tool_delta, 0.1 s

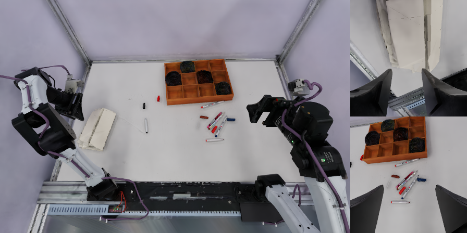R 276 558 346, -17 32 93, 97 23 9, 83. L -453 722 413, 29 95 14, 92 -23 -31, 45. Camera 858, -3 87 49, 100 3 0

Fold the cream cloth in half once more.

R500500500 L515545468506527503507
